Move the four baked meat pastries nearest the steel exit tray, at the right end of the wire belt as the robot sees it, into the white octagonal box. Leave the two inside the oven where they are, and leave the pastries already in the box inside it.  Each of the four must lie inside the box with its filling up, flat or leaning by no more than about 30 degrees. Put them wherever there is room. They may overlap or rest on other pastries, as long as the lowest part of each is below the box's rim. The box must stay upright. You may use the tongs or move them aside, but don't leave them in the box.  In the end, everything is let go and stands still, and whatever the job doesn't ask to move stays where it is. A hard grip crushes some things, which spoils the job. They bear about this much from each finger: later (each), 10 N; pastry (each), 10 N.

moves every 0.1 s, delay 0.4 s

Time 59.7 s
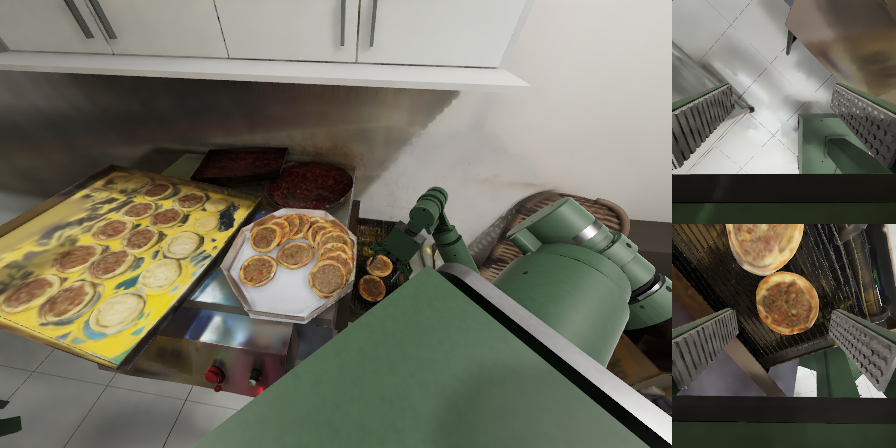C545 R535677360476597499576519437083e588639313 L353632252484595526581498558085e370620208 E464545

hold
hold
R502500507500504500500
R505500513500508500500
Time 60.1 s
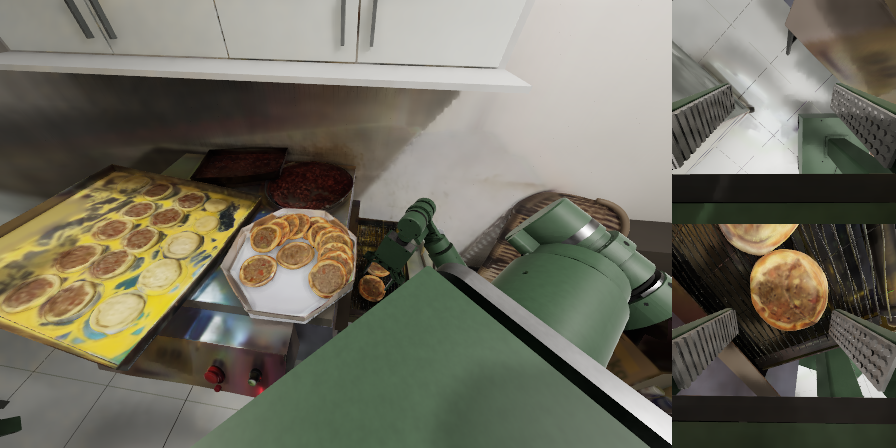C545 R533680358476597499576518437083e587640309 L353632252484595526581498558085e370620208 E464545

R510500526500516500500
R514500538500523500500
R514499541500524500500
R514499541500524500500
R511499530500517500500
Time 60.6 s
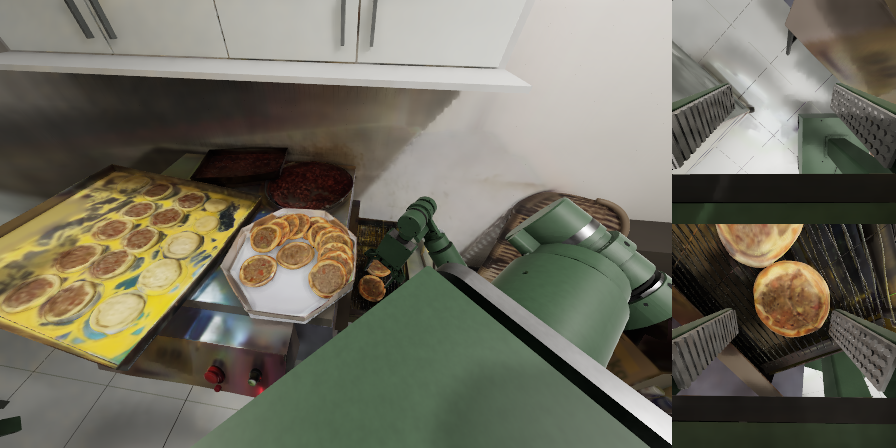C545 R535681364476597502566518427083e586640311 L353632252484595526581498558085e370620208 E464545

R507499518500510500500
R503499508500505500500
hold
hold
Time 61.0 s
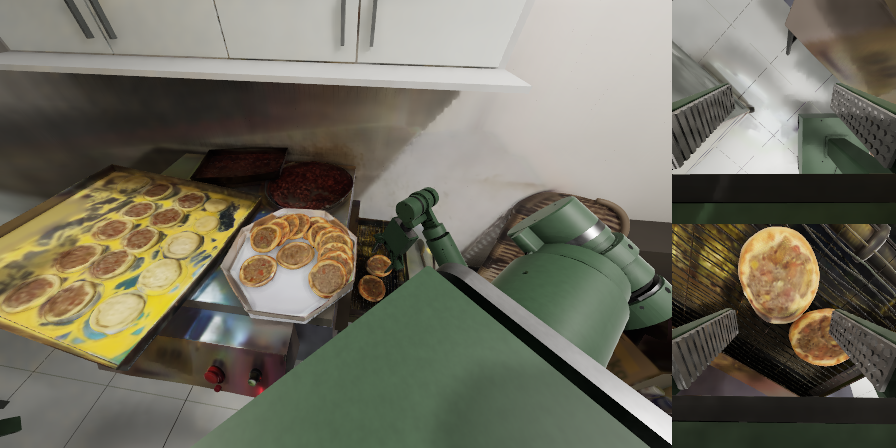C545 R541681380478597510539518409083e583639315 L353632252484595526581498558085e370620208 E464545

hold
R501503500501500498500
R502507500502500496500
R503513498503500493500
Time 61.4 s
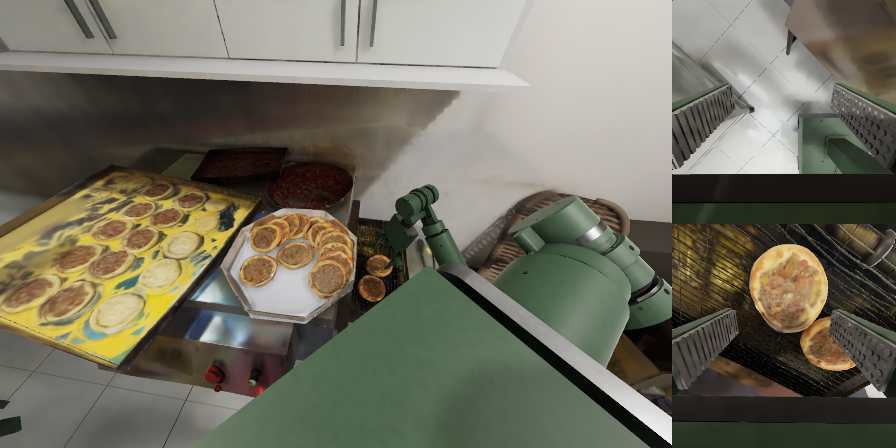C545 R542680383479597511535518408083e583639316 L353632252484595526581498558085e370620208 E464545

R505518497504500491500
R504522497502500493500
R503525498501500495500
R502522499501500497500
R501518498
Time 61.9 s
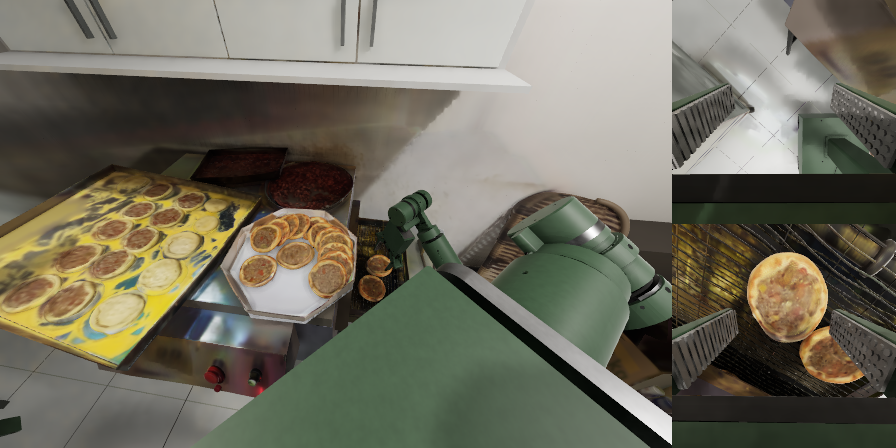C545 R544686383488598516536519409083e584639313 L353632252484595526581498558085e370620208 E464545

R500511499
R500506499
R498503504
R497501508
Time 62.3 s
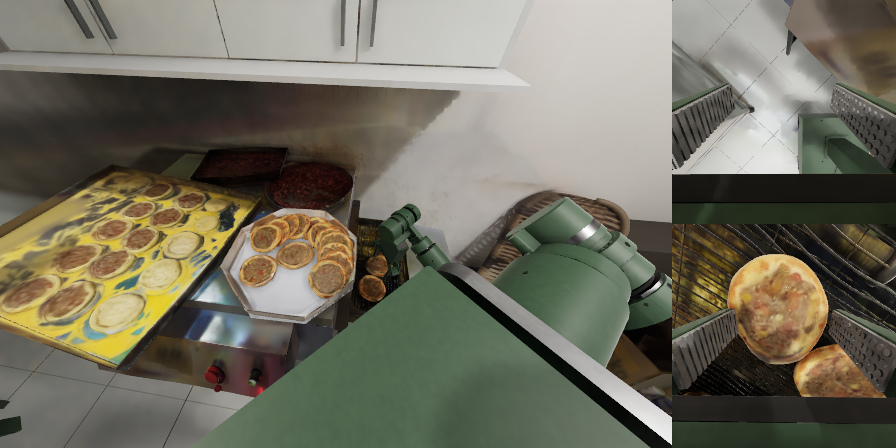C545 R544695382493598517537519409083e585640310 L353632252484595526581498558085e370620208 E464545

R494499515
R492499519
R493499518
R494499516
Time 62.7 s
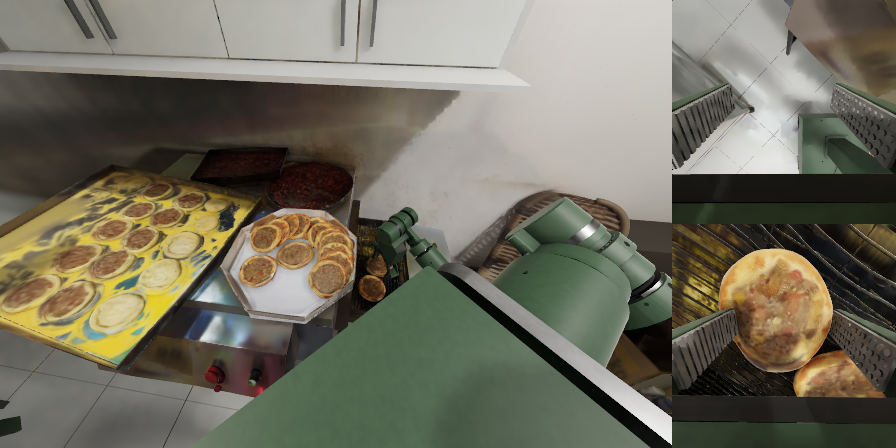C545 R543697384493598517537518409084e584640311 L353632252484595526581498558085e370620208 E464545

R495500511
R497500507
R499499504
hold
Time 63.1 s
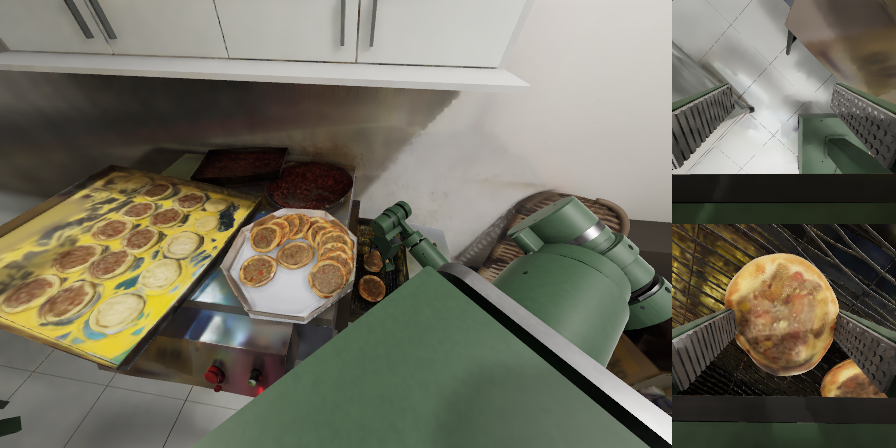C545 R540697391493598517537518409084e582639316 L353632252484595526581498558085e370620208 E464545

hold
hold
R500500493500514500500
R501499486500529500500
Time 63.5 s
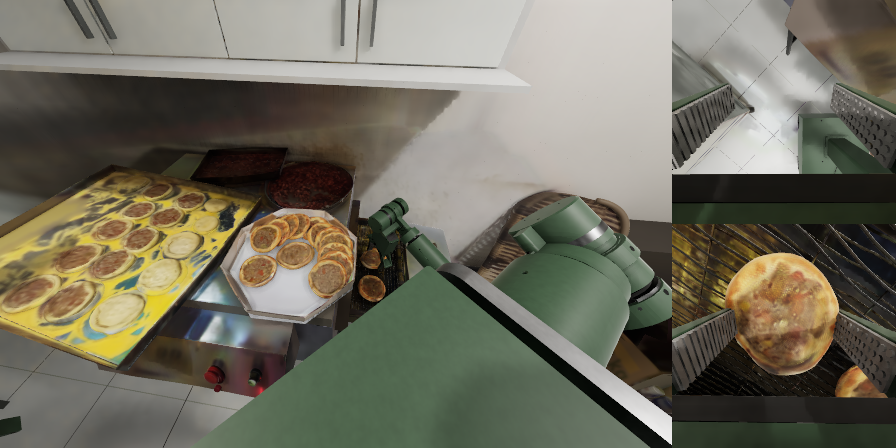C545 R539697393493598517537518409084e580638317 L353632252484595526581498558085e370620208 E464545

R496500489500532500500
R493501496500533500500
R492500500500533501500
R492499501500532501500
R493499501500532500500
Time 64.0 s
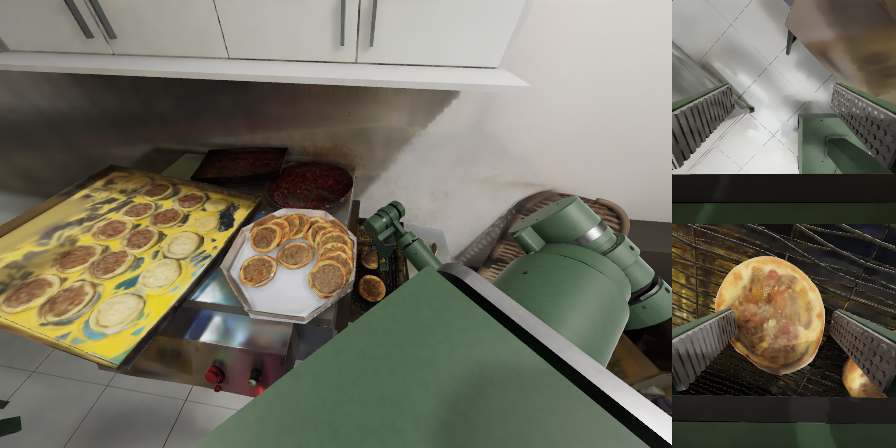C545 R540697390500598519502519402084e573639314 L353632252484595526581498558085e370620208 E464545

R493499502500532500500
R498500505500517500500
R503500508
R509500512
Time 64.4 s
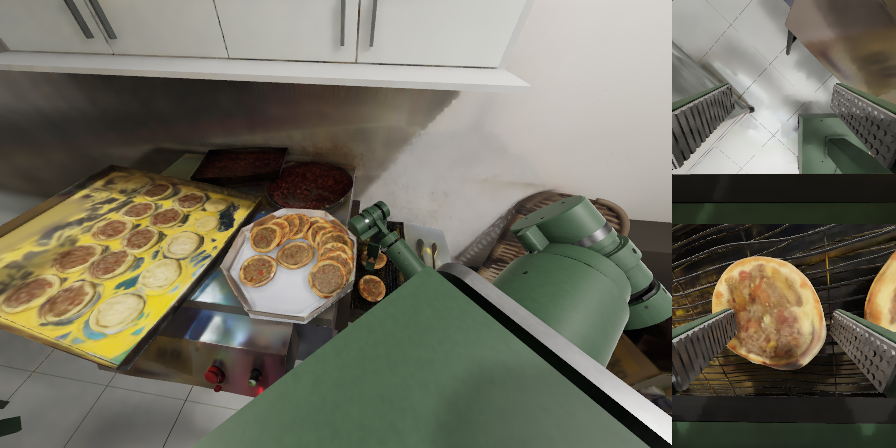C545 R537697390509598516452519414084e562637314 L353632252484595526581498558085e370620208 E464545

R512499516
R515499518
R516499520
R513499517
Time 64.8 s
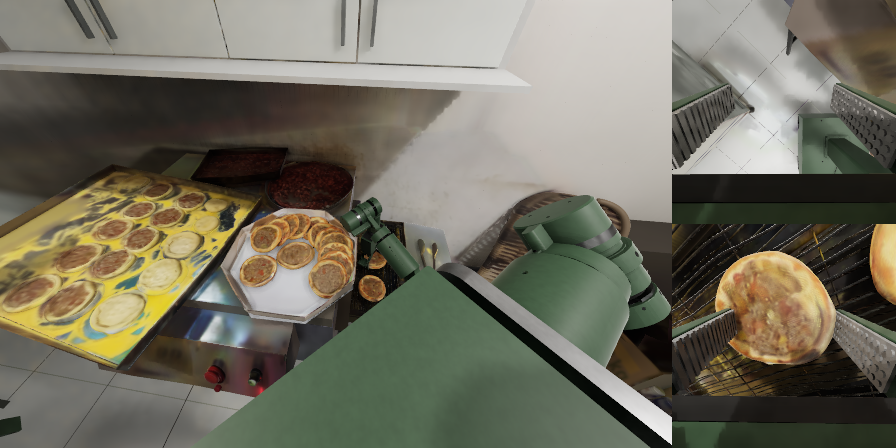C545 R538697394511598515440519422084e558635317 L353632252484595526581498558085e370620208 E464545

R510500513
R507500509
R505499506
R500499501500505500500
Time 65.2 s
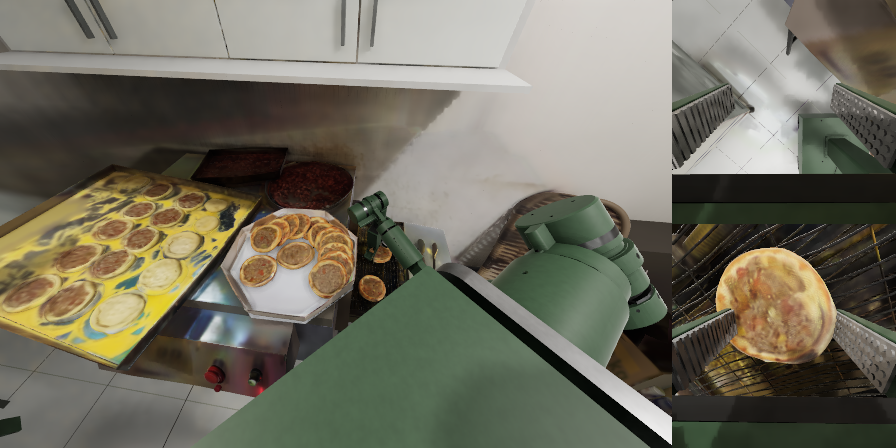C545 R544697401511598515440519422084e561634323 L353632252484595526581498558085e370620208 E464545

R495498496500509500500
R493499498500523501500
R493500501500536501500
R494499504500537500500
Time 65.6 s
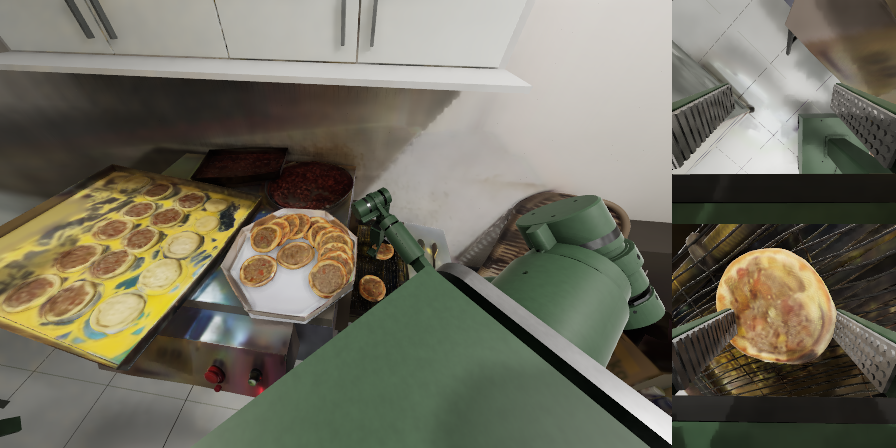C545 R546697404512598514437519424084e560633325 L353632252484595526581498558085e370620208 E464545

R496499506500537500500
R497499506500538500500
R498500506500538500500
R503500504500521500500
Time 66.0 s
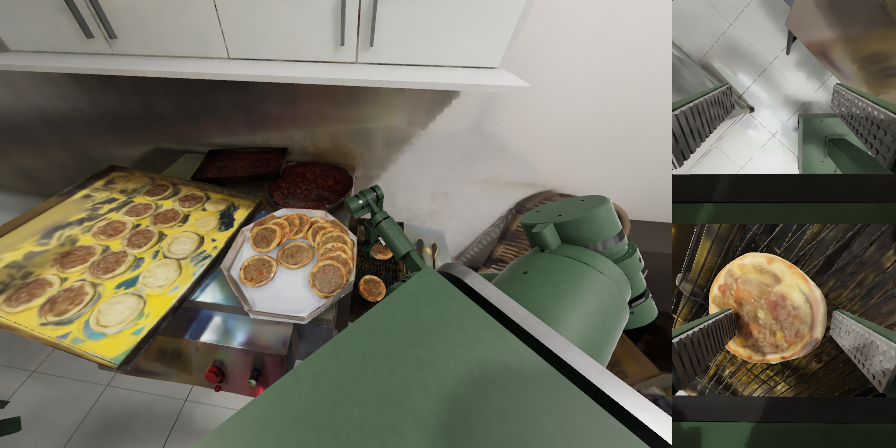C545 R544697404517598508410519462084e554629329 L353632252484595526581498558085e370620208 E464545

R500500500500500500500
R500500500500500500500
R501503500500511500500
R502501503500505500500
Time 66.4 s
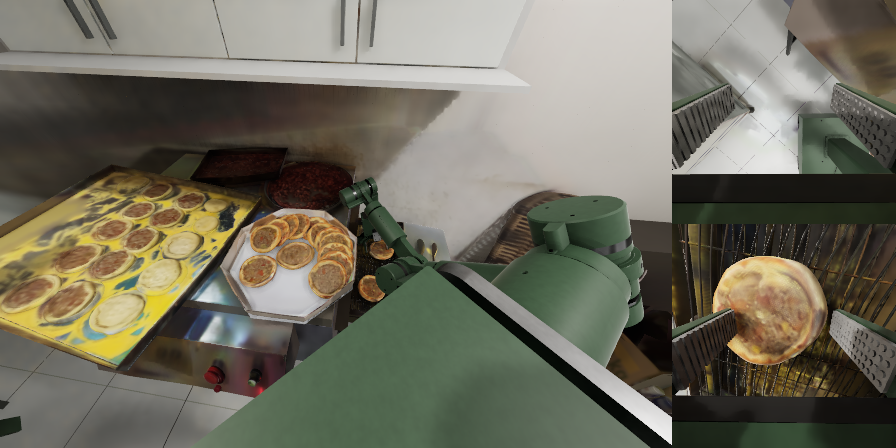C545 R544697405519598499402519505085e549625335 L353632252484595526581498558085e370620208 E464545

R496499501
R495499501
hold
hold
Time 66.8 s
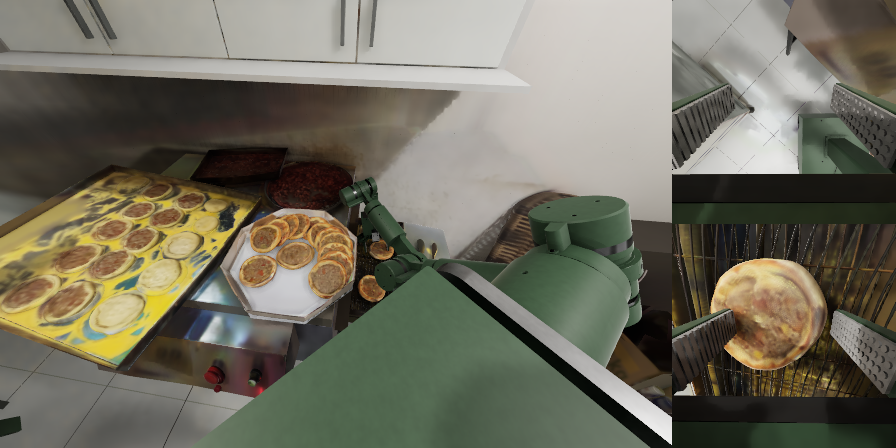C545 R544697405519598499402519505086e548624336 L353632252484595526581498558085e370620208 E464545

hold
R498499502501502500500
R498498503501504501500
R504499501501503501500
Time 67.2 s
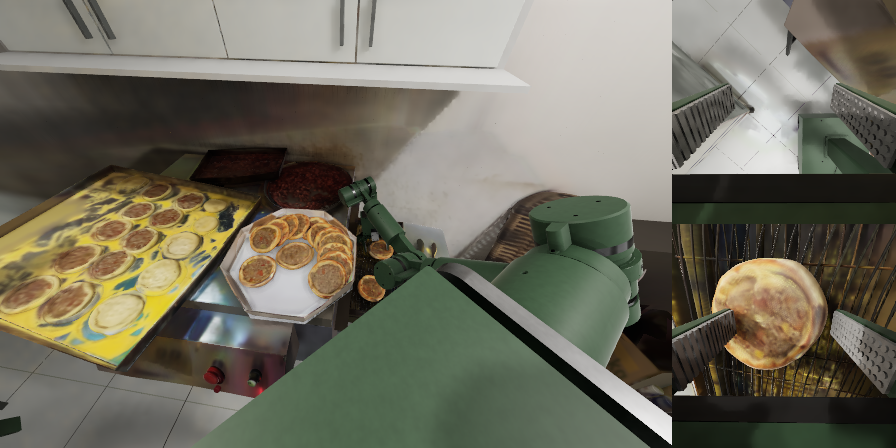C545 R544697405519598498402519505085e548623336 L353632252484595526581498558085e370620208 E464545

R511500500
R519500499
R524500498
R523500498
R521500498
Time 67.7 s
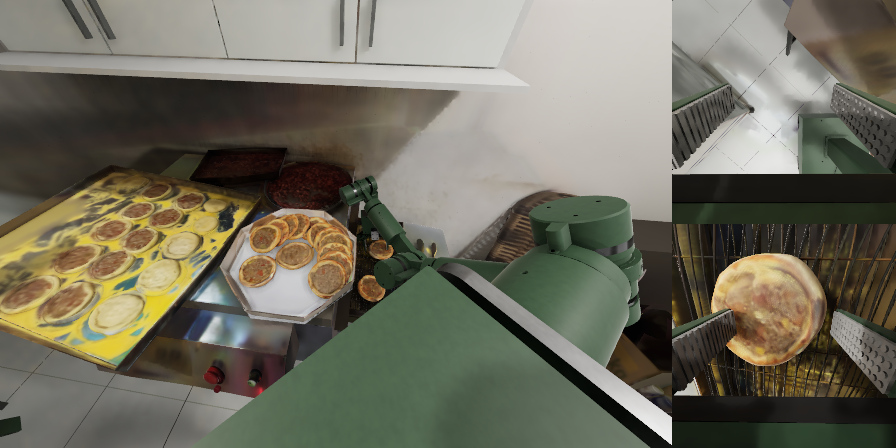C545 R545697406518598499402518508085e549624336 L353632252484595526581498558085e370620208 E464545

R515500498
R509500499
R503501500500500501500
R498502500500500503500
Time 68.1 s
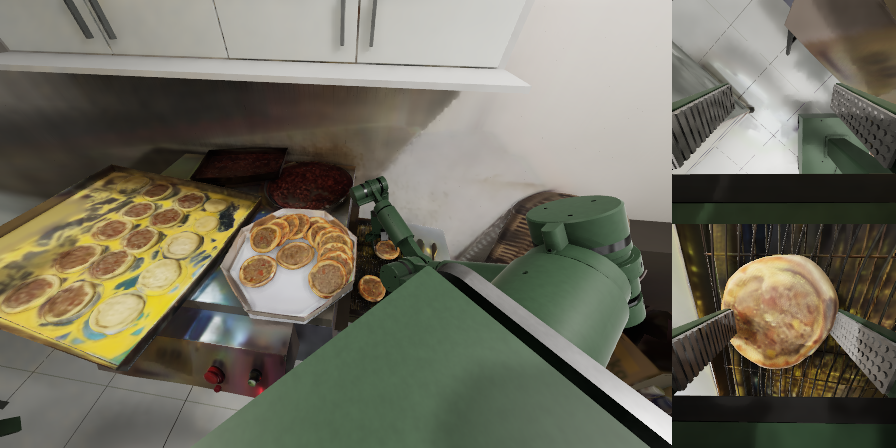C545 R555697405518598499402518508085e553626335 L353632252484595526581498558085e370620208 E464545

R498504500500500506500
R500505500500500507500
R501503500500500504500
hold
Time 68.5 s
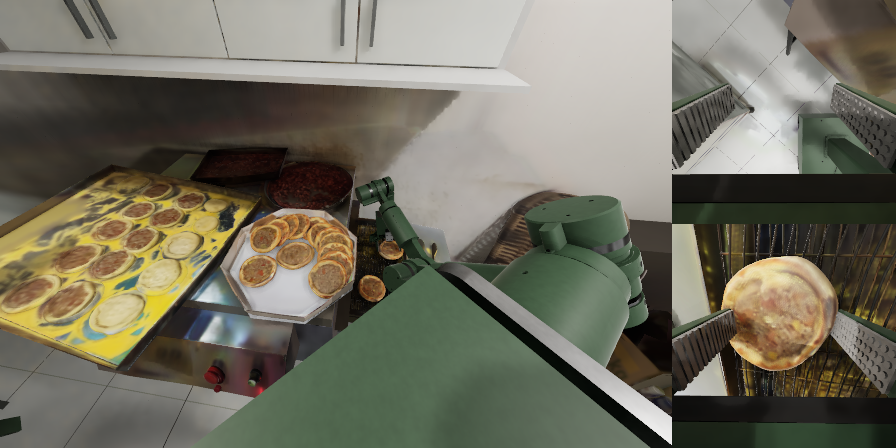C545 R556697405516599499402516508085e556628334 L353632252484595526581498558085e370620208 E464545

hold
hold
hold
R502499500
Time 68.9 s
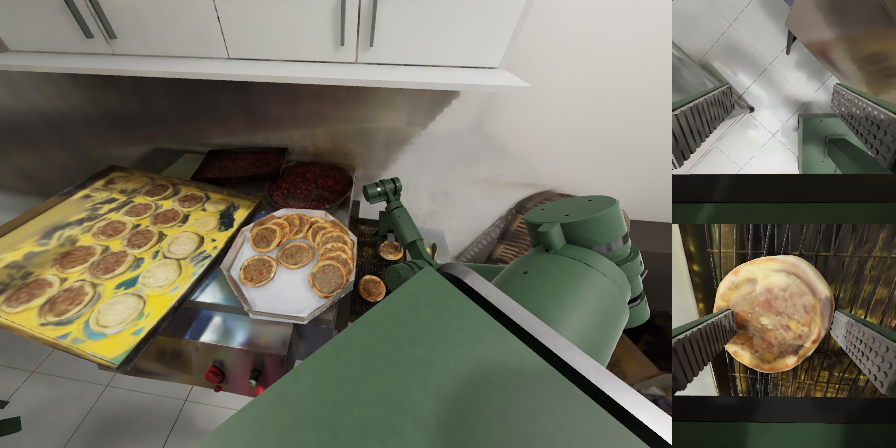C545 R556698405509600499401509508085e557628334 L353632252484595526581498558085e370620208 E464545

R504497500500500498500
R509498500
R513500501
R512500501
R509500500
R504500500
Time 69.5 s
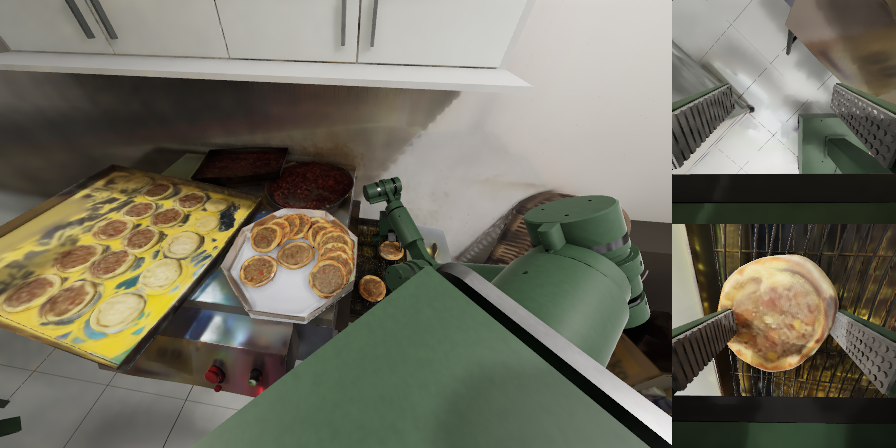C545 R558698405511599499401511508085e558629334 L353632252484595526581498558085e370620208 E464545

hold
hold
hold
hold
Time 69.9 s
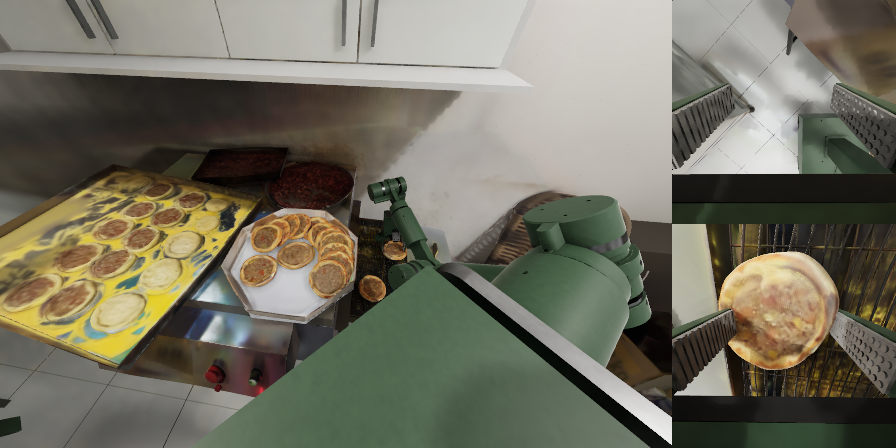C545 R561698406511599499401511508085e559629334 L353632252484595526581498559085e370620208 E464545

R500501500
R500502500500501498500
R502501500
R504500499
R502499499500500503500
R501497500500500505500
R501496500501500506500
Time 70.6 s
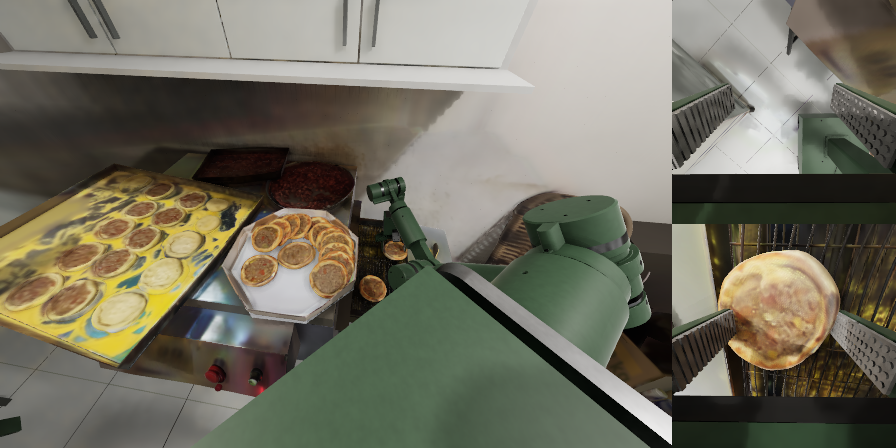C545 R562698406513599499401513509087e560629334 L353632252484595526581498558085e370620208 E464545

R500495500501500507500
R501492500500500502500
R503490500500500496500
R503487500499500488500
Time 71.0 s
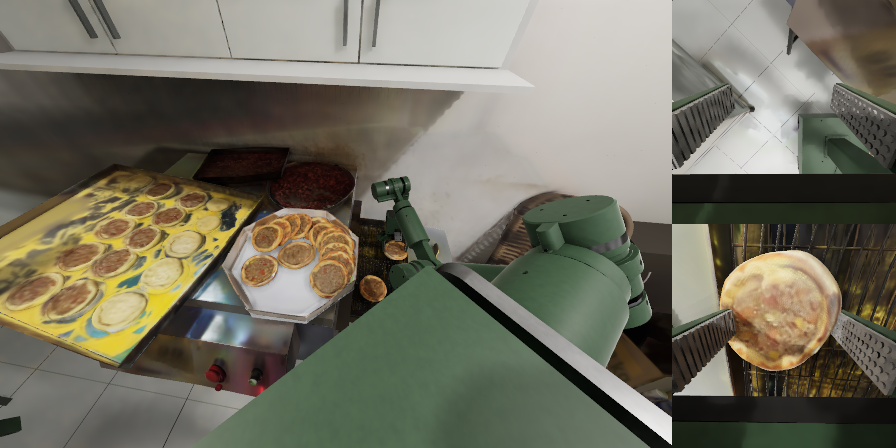C545 R563697406506600500401506509087e561629334 L353632252484595526581498558085e370620208 E464545

R503485500498500482500
R503483501499500482500
R504482501499500482500
R505481502496494482500
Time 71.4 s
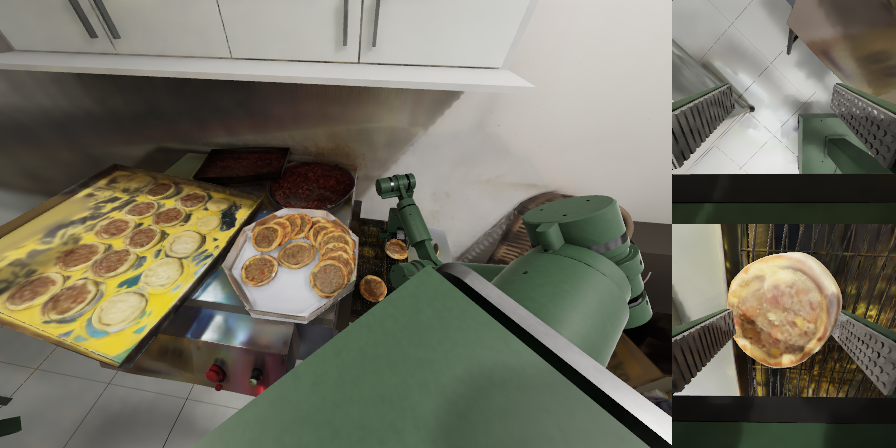C545 R564693405512599499401512509087e559628335 L353632252484595526581498558085e370620208 E464545

R506480504494489483500
R507482505493487486500
R509483505491487489500
R508487496505509492500
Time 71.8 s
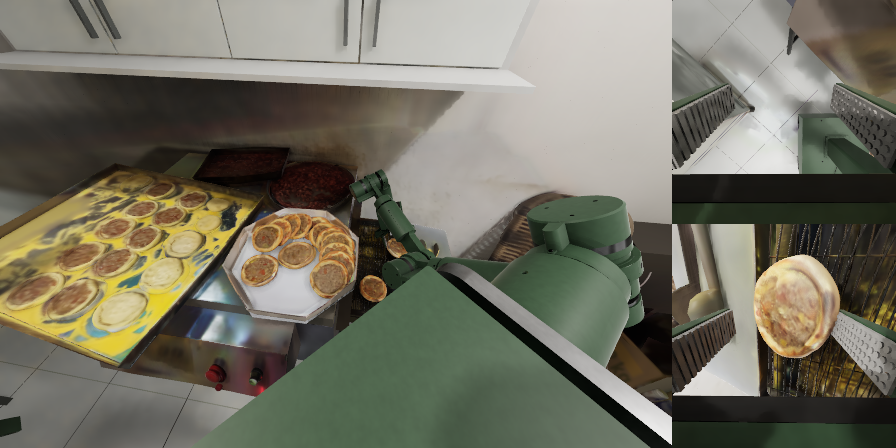C545 R566685405540592496408540504087e554623340 L353632252484595526581498558085e370620208 E464545

R507491486521530494500
R506496492509513497500
R505499501494493500500
R503499502496494501500
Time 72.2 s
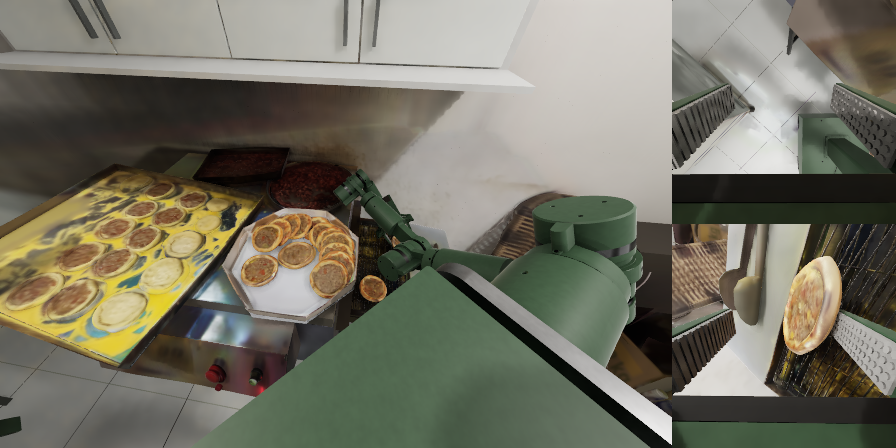C545 R570678406556583496417556499087e551619343 L353632252484595526581498558085e370620208 E464545

hold
hold
hold
hold
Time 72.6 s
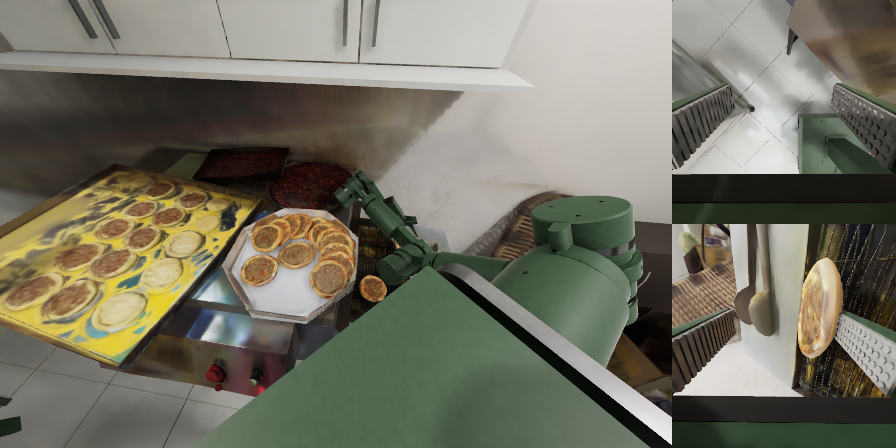C545 R572677404557582495418557507087e551620342 L353632252484595526581498558085e370620208 E464545

R497500501500500500479
R494500501500500501479
R493501500500500501466
R494502500500500501484
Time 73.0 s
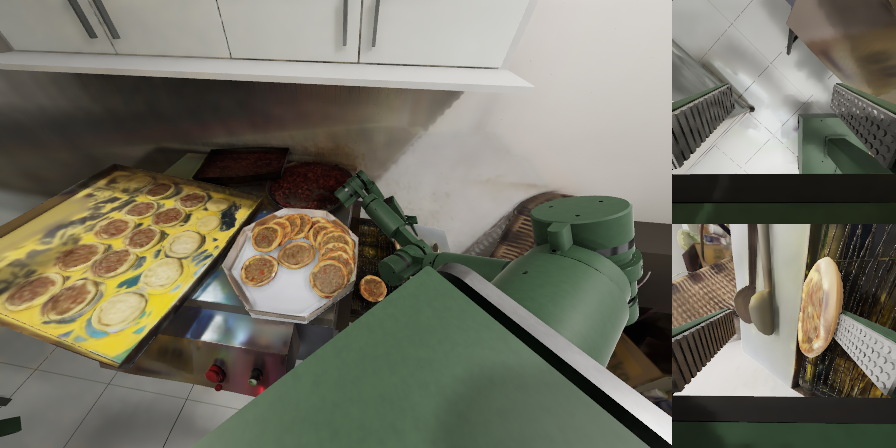C545 R572677404557582496418557507087e551620342 L353632252484595526581498558085e370620208 E464545

R496504500500500501471
R497506500501501501483
R498509499501501501480
R499511499500500501495
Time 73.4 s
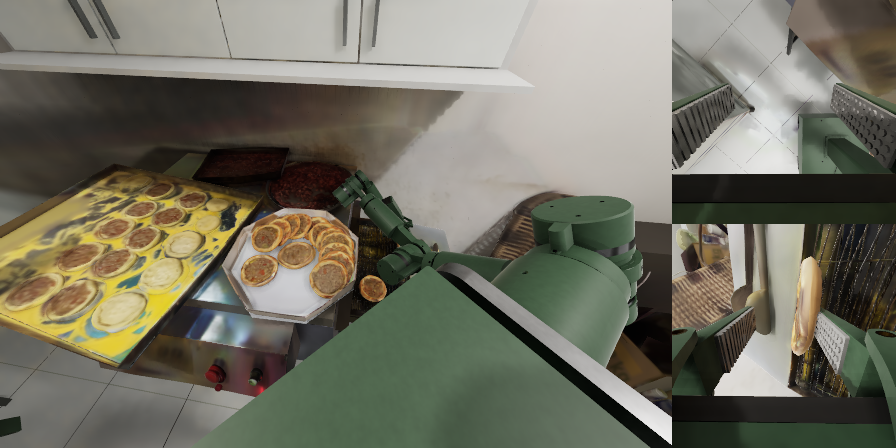C545 R570677404556582495418557507042e550620342 L353632252484595526581498558085e370620208 E464545

R499507499
R499504499
R500502500
hold
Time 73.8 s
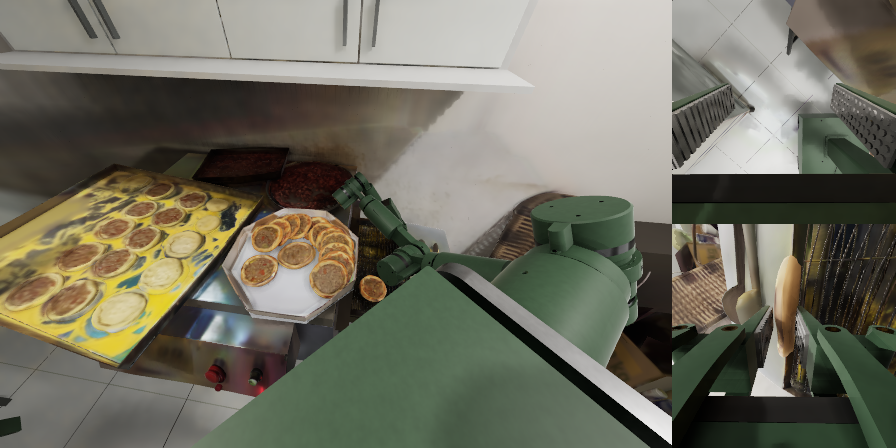C545 R569681404555583496417555508016e550620341 L353632252484595526581498558085e370620208 E464545

R499499500500500500493
R498498500500500500493
R499498500
hold
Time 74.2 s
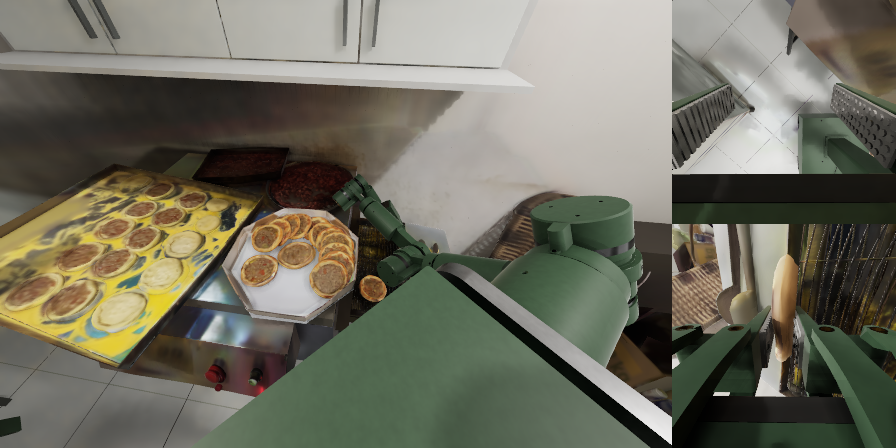C545 R568682404555583496417555508016e550621341 L353632252484595526581498558085e370620208 E464545

hold
hold
R498495501
R495491501
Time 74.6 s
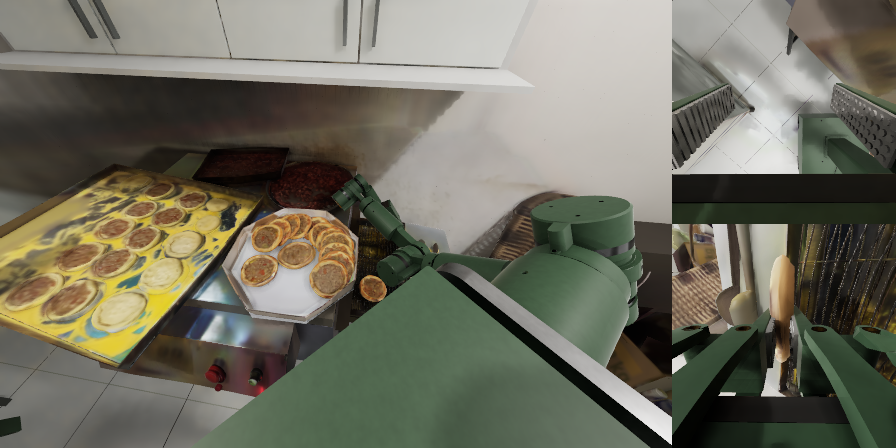C545 R568682404555584496417555507010e550620341 L353632252484595526581498558085e370620208 E464545

R492480500500496500500
R490470500500492500500
R489459500501484500500
R488448499501476499500
R490441497501468498500
R492437496501461498500
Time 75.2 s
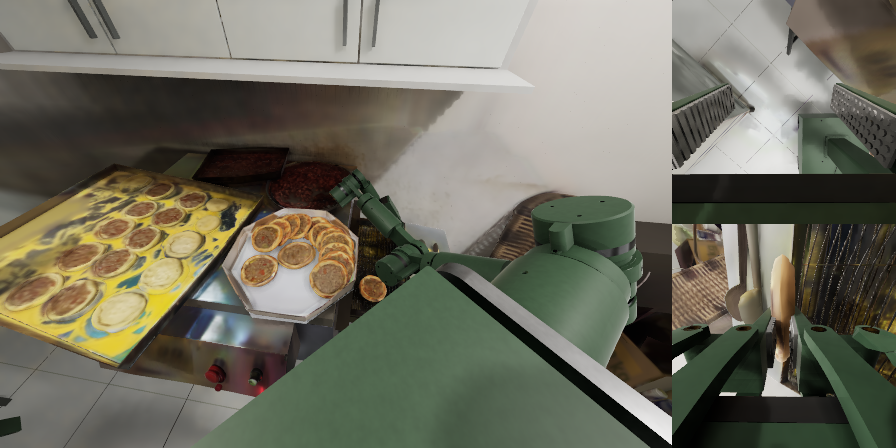C545 R565673404555583499417555502010e549620340 L353632252484595526581498558085e370620208 E464545

R487440495502461498500
R482442494504461498500
R472448491505462497500
R462453490505464497500
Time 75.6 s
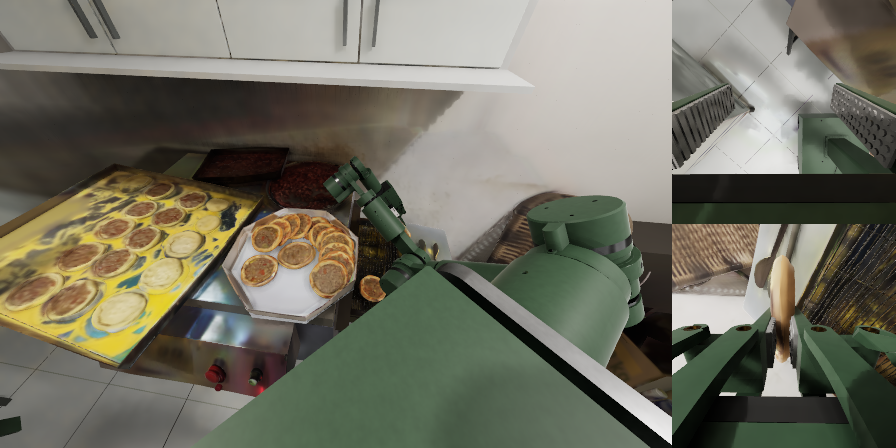C545 R561647403551582526427557463010e551623337 L353632252484595526581498558085e370620208 E464545

R452458488506465498500e482491499
R446462486507466499500e477492494
R445467482506469499500
R445470479506471499500
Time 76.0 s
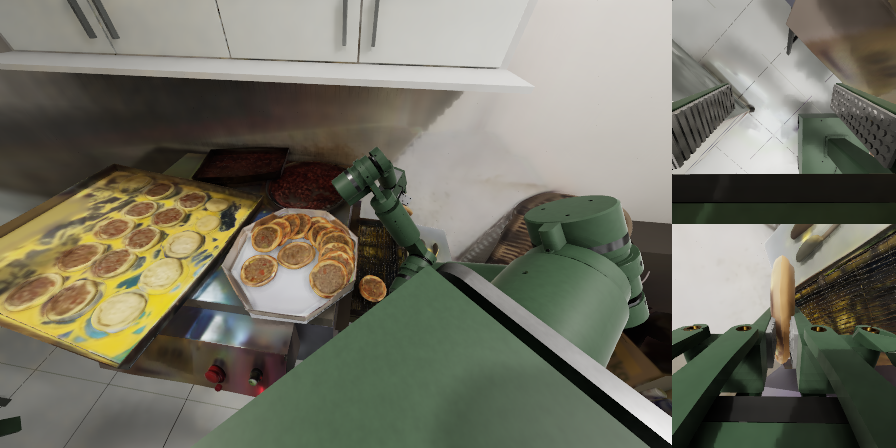C545 R548623399529578556462563432010e552622338 L353632252484595526581498558085e370620208 E464545

R445478473505477499500
R447485467503482499500e468493476
R448492463501486500500e467496466
R448499459500491501500
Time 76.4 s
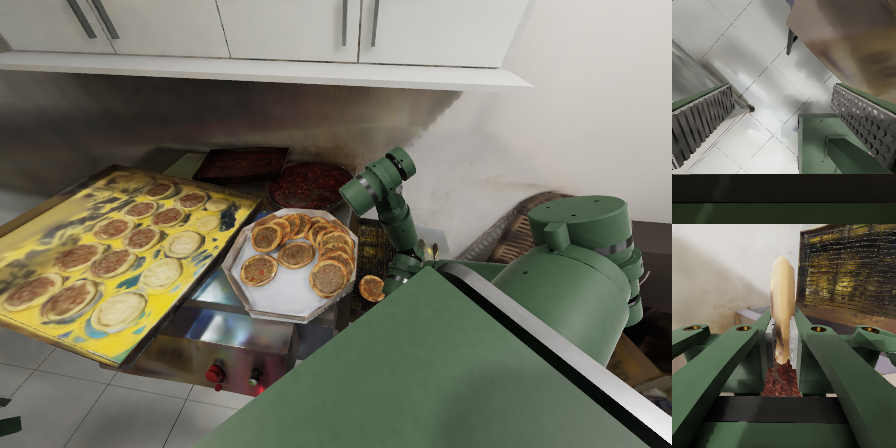C545 R524608391499571570499570429010e542618335 L353632252484595526581498558085e370620208 E464545

R449504460499494500500
R451507463498495499500
R452511466498496499500
R453514469498497499500
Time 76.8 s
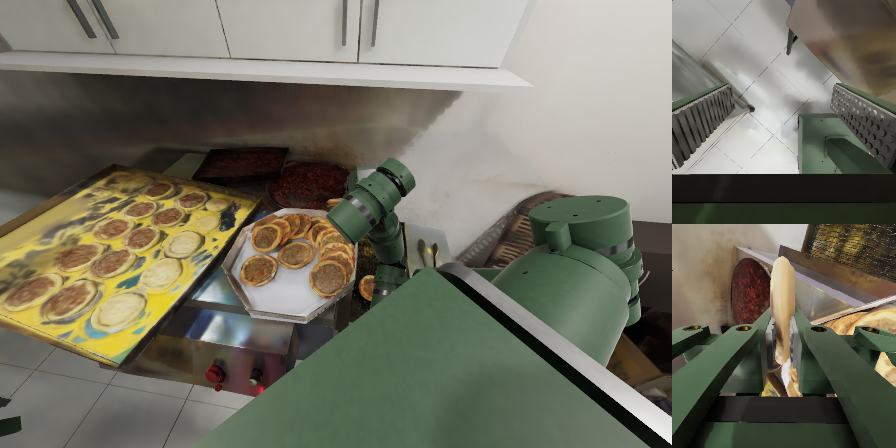C545 R501605375484569571514572432010e530616325 L353632252484595526581498558085e370620208 E464545

R461513474498497499500
R468511478498498500500
R479508485
R487504491e497495504
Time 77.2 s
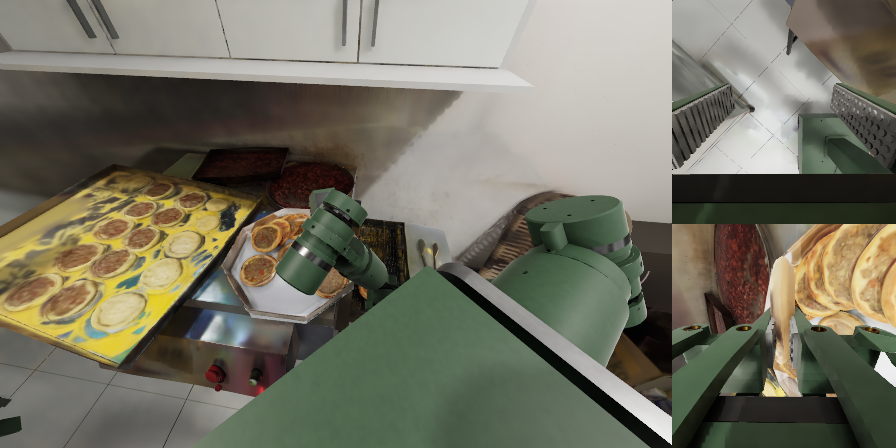C545 R479609360481571568519570431010e524615312 L353632252484595526581498558085e370620208 E464545

R493502496e498496508
hold
hold
hold
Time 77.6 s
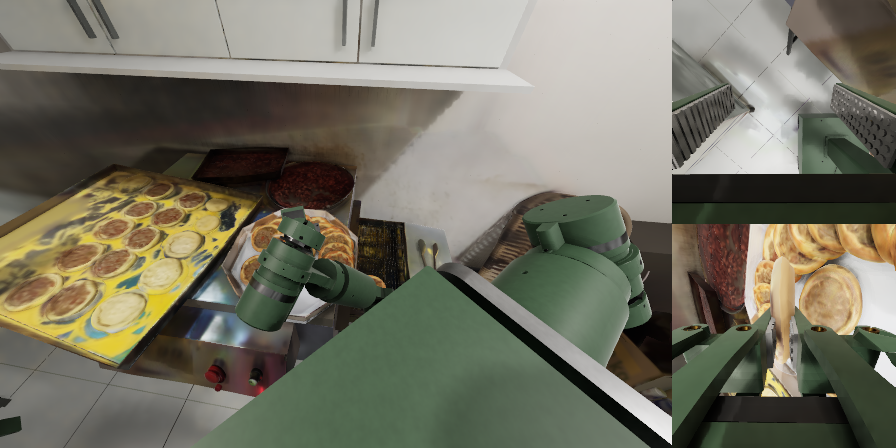C545 R469613352480573566520569430010e522614305 L353632252484595526581498558085e370620208 E464545

R500503500499499499500
R500506500
R500511500
R500516500499500500500e509507508
R500514500e507504511
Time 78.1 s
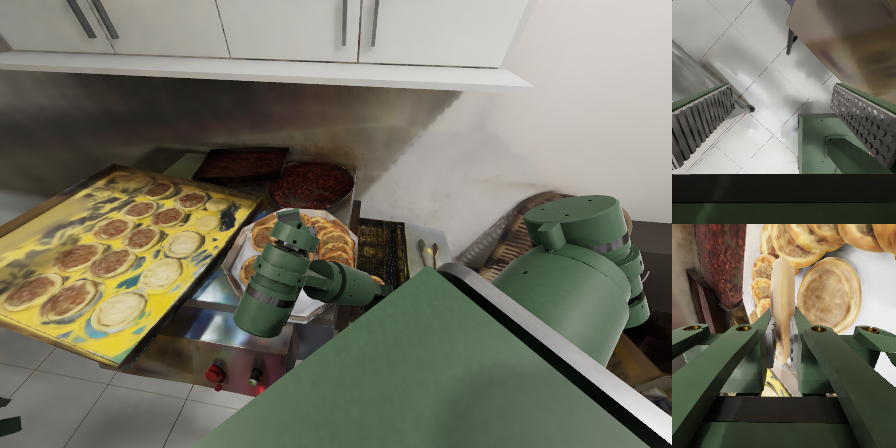C545 R468613352480573565521569430010e522614307 L353632252484595526581498558085e370620208 E464545

R500508501499500499500
R500505499499500499517
R501504499500500500517
R502508495498500500528
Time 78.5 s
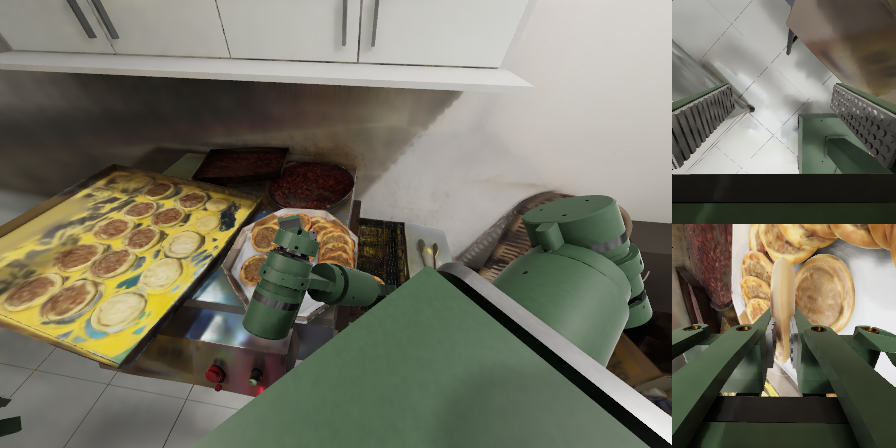C545 R468619353480574565522568430010e524616308 L353632252484595526581498558085e370620208 E464545

R503512490496500499519e503502503
R504514487495500498528e502501502
R504514487494500498519
R504513486493500498526
